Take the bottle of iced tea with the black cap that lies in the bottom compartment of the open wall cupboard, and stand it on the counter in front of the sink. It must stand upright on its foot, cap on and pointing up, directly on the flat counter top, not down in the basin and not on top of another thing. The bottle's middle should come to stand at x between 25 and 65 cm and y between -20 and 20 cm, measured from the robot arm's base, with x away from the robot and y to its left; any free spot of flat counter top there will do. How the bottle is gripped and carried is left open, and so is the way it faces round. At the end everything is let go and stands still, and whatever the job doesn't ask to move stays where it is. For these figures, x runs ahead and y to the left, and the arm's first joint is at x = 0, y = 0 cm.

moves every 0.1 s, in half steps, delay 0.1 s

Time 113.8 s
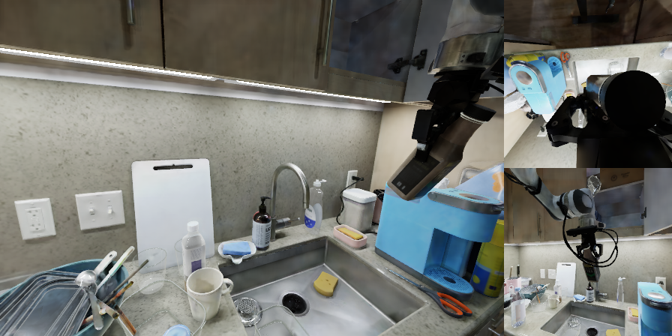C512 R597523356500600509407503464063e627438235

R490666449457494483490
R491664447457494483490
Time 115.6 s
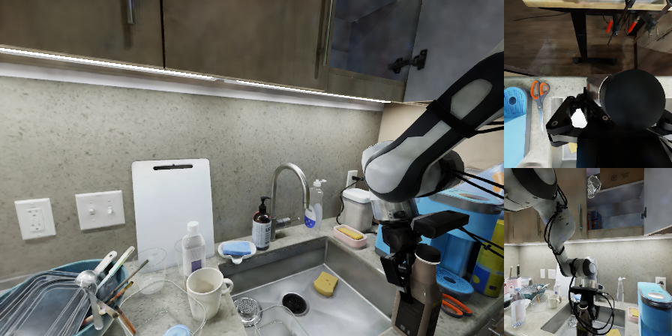C512 R596595344519592465409503458063e606455280

R493500481
R498500483
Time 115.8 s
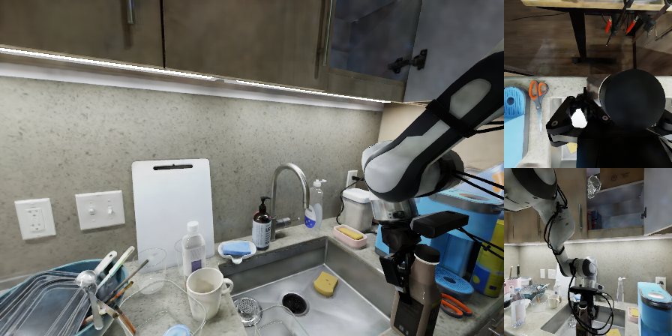C512 R595595344518592465409502458063e606455280

R500498486
R504496490
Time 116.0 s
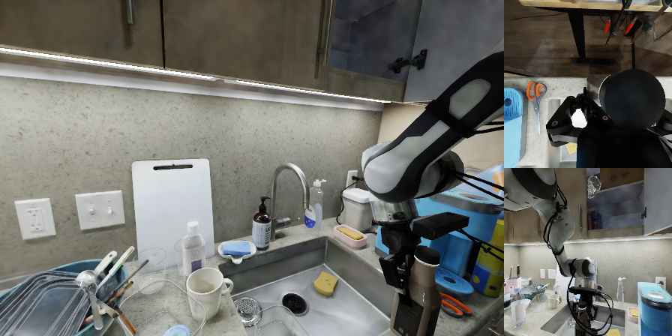C512 R594596343518592464409501458063e606455280

R504494496
R503494497
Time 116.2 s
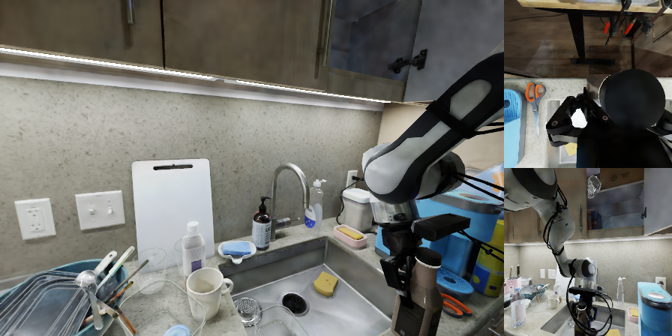C512 R595596342518591464409501458063e606455280

R501492499
R499494499
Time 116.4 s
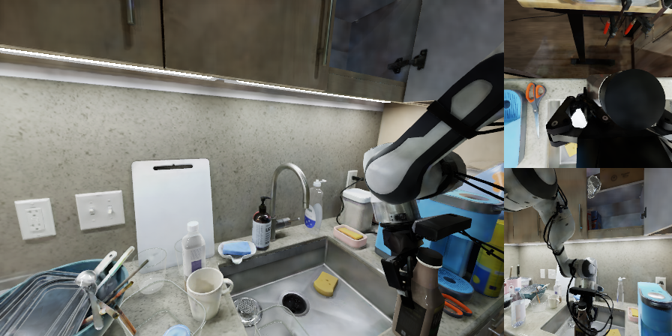C512 R595596342517591463409501458063e606455280

R499494499
hold
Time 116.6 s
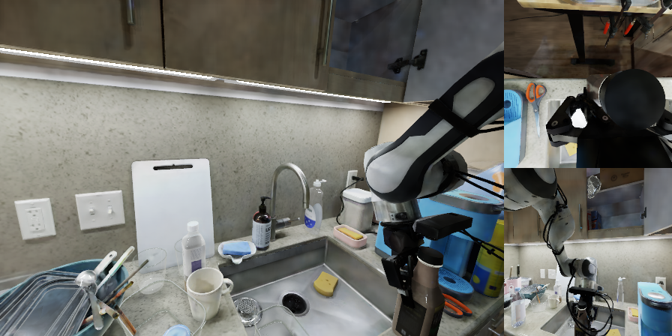C512 R595595342517592464409501458063e606455279

hold
hold
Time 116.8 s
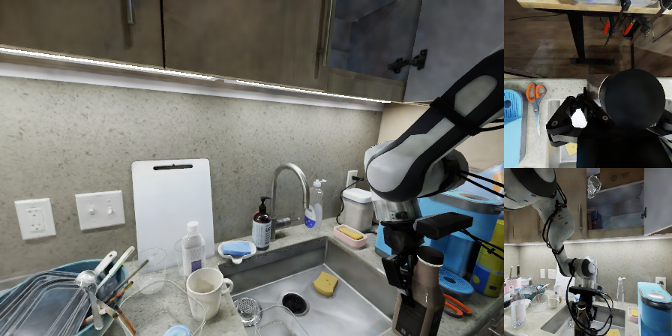C512 R595595342517592464409500458063e606454279

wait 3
R501516501
R500526500499500499490
R501534501
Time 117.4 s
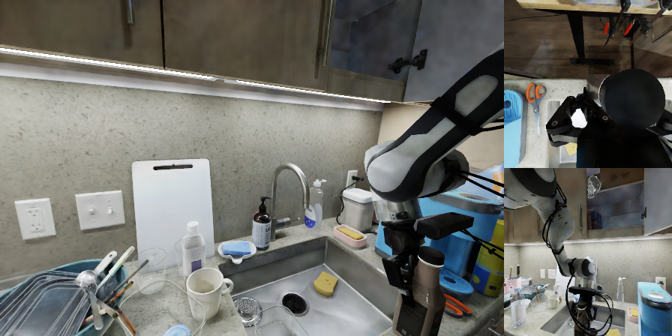C512 R595595341517592464409500458063e606454279

R500538503
R498538507
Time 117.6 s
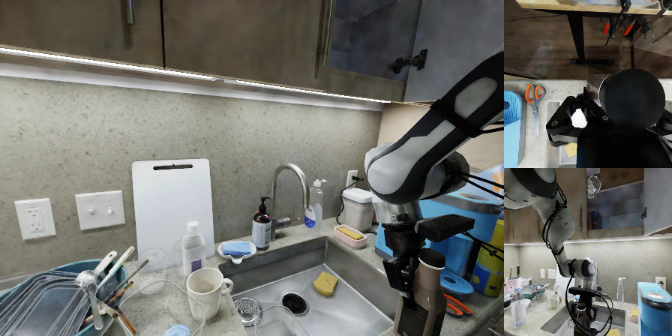C512 R595596341517591463409500458063e606455279

R498538507
R497534508499500499490
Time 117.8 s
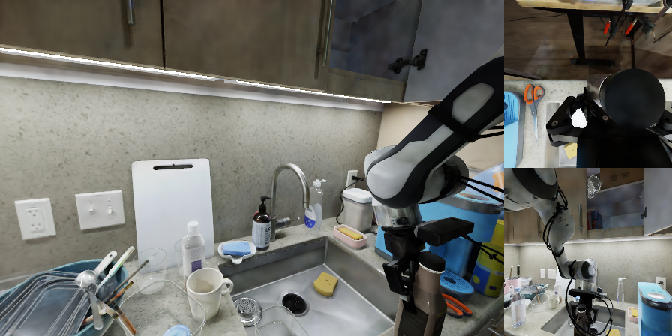C512 R595598340518591463409501458063e606455280

R497532508
R496530510
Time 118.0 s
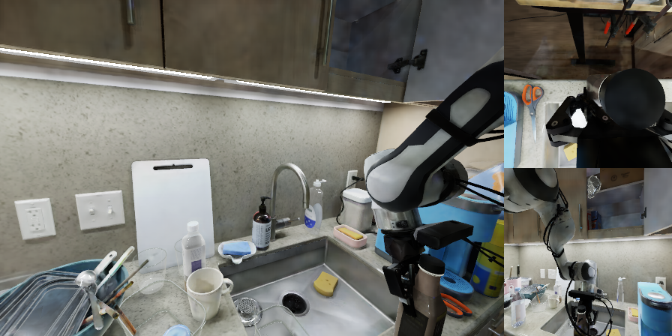C512 R595600340518591463409501458063e605456281

R494526511
R495520513
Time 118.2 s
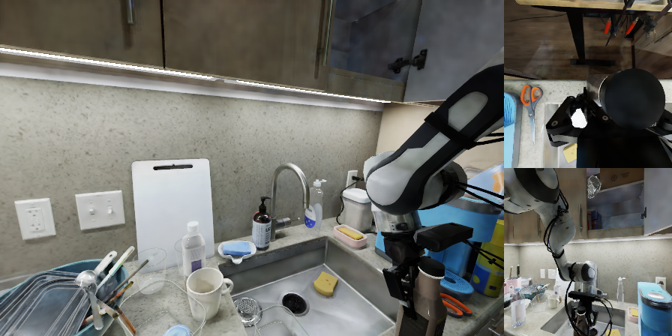C512 R596601340518591463409501458063e605457282

R495516513
R495514513
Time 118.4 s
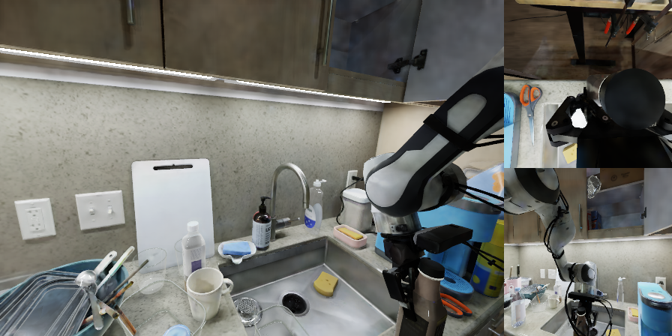C512 R596602340518591463409501458063e605457282

R495514513
R495514513
R495514513
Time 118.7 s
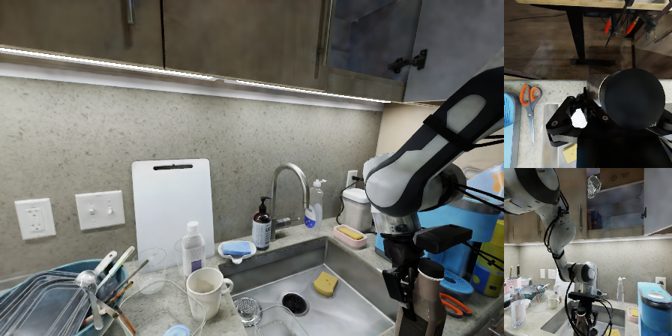C512 R595602340518591463409501458063e605457282

R497510508
R497508506
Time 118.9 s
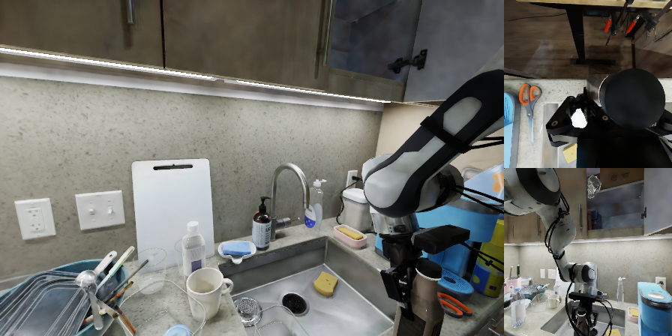C512 R595602341518591463409501458063e605458283

R499508501
R500508500
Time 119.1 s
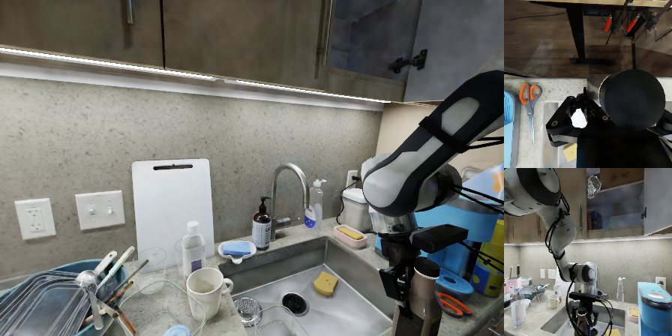C512 R595602342518591463409501458063e605458283

R501508499
R501508499
R501508499
R501508499
R501508499
R501508499
R501508499
R501508499
R501508499499500499526
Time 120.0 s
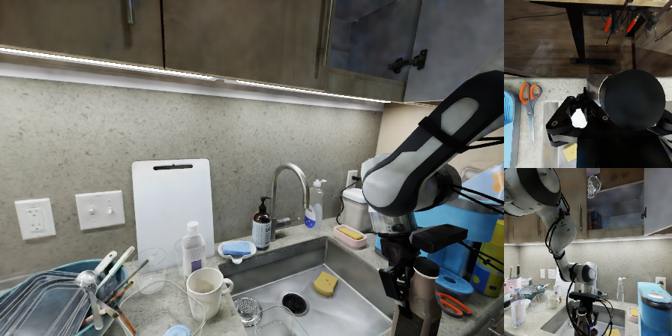C512 R595602342518591463409501458063e604458283

R501508499499500499526
R501508499499500499526
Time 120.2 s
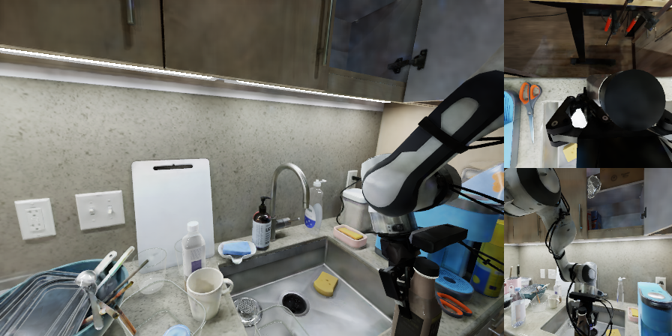C512 R595603342518591463409501458070e604458284

R500504497500500500518
R500498497500500500509
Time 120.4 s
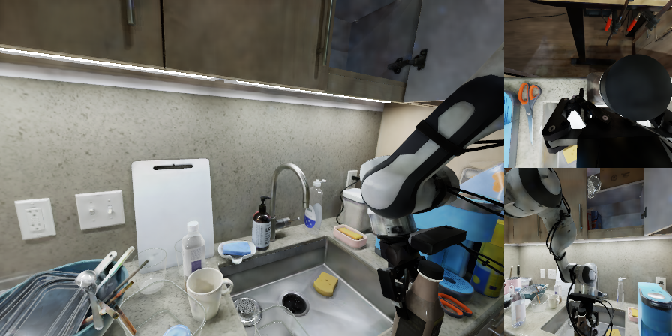C512 R595604342518591462409501458084e604459284

R499492499
R499490499
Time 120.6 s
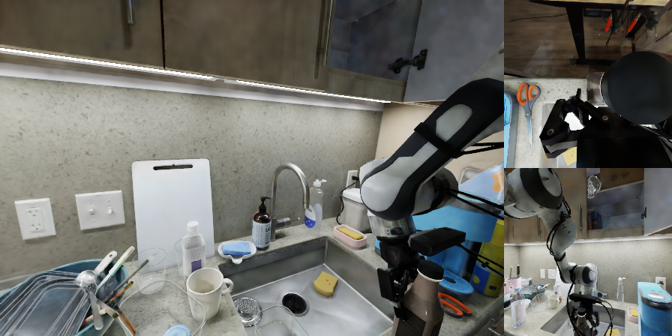C512 R595604342518591462409501458089e604459285

R500492497
R500492497
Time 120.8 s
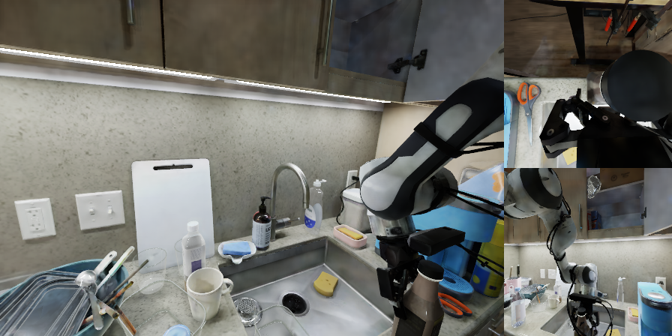C512 R595604342518591462409501458089e604459285

R500492497
R500492494
R500494494
R499476501
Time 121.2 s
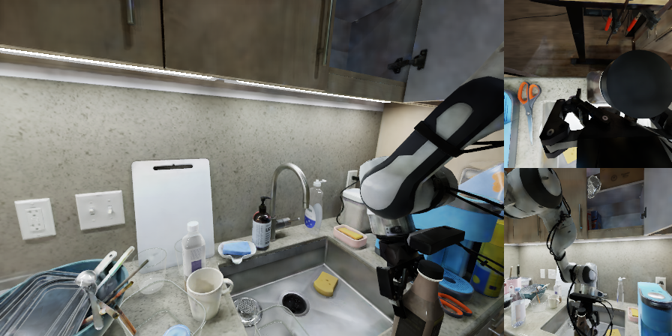C512 R595604342518591463409501458089e604459284

R494458508
R488422522501500501500
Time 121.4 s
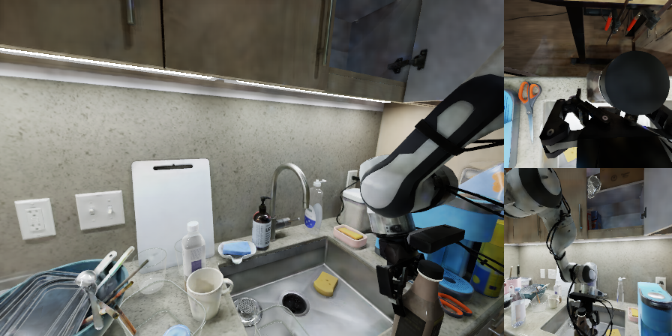C512 R594602343518591463409501458089e604458283

R484392535504500502500
R479366545513500505500
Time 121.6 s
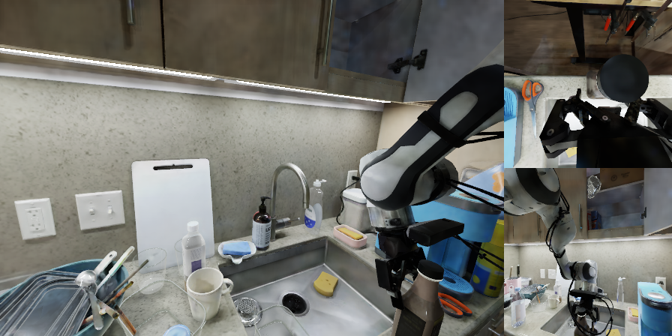C512 R593598344517592464409501458089e605457282

R479354548520500509500
R486370538522500509500
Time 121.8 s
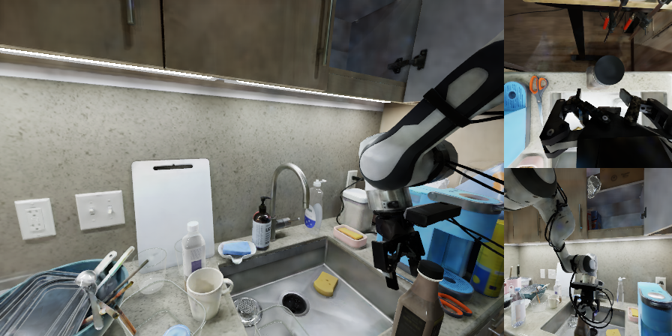C512 R591589349515594468409500458089e607454278

R492392527522500509500
R503436509514500506500
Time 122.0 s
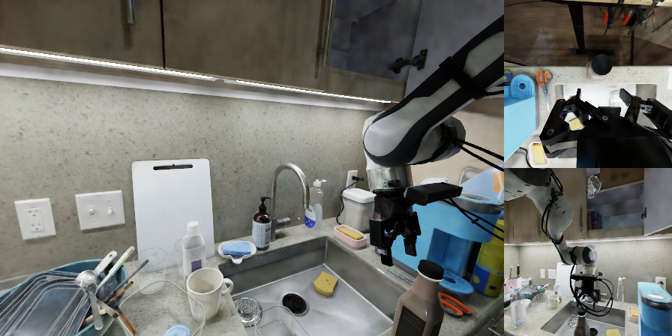C512 R589576354511596476409500458089e610449271

R509472497507500502500
R511498495
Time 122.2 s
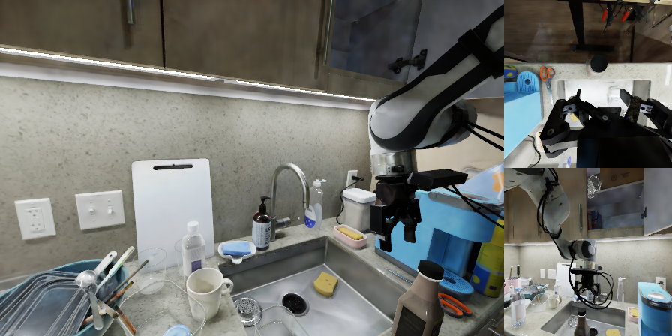C512 R588571354510597479409500458089e611447268

R510510496
R508512500
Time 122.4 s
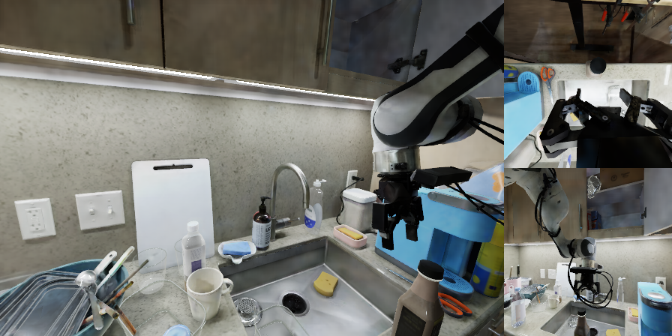C512 R589571353510597479409500458089e612446267

R508510503
R507508504
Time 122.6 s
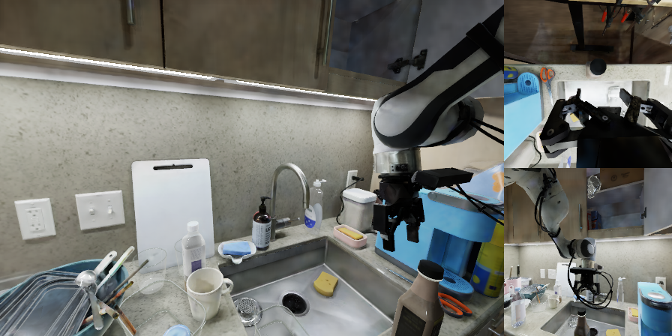C512 R589572353510597478409500458089e612446267

R506506506
R503504506
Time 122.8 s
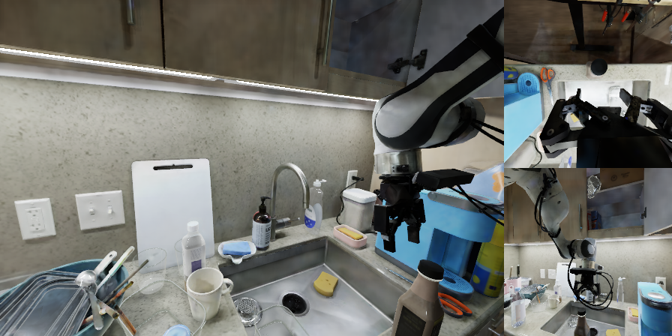C512 R589572353510597479409500459089e612446267

R501504504
R500502503
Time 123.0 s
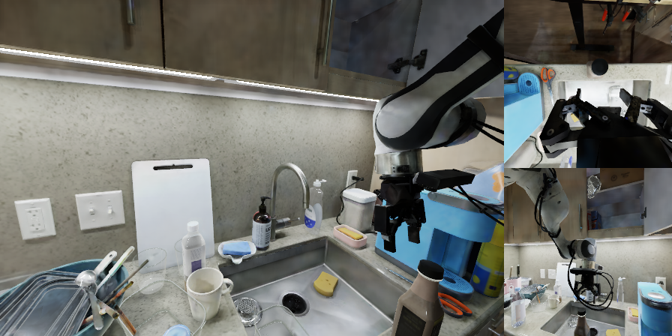C512 R590572353510597479409500459089e612446267

hold
hold
